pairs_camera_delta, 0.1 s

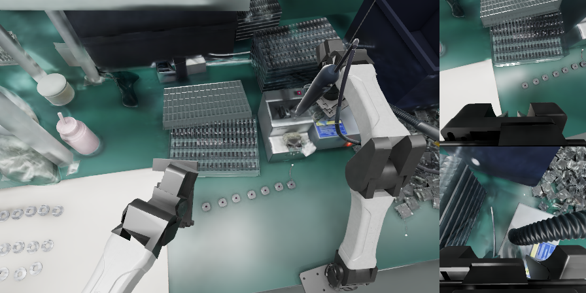R 321 -116 800, 39 17 90, 50 78 -37, 58. L -98 171 628, 2 2 100, 100 7 -3, 21. Camera 788, 0 -41 -91

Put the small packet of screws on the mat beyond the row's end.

R: position x=+0 y=-1 z=+4 rotation rx=+0.1 ry=+0.1 rz=-0.1 grip=+1 | L: position x=+0 y=+0 z=+0 grip=-1
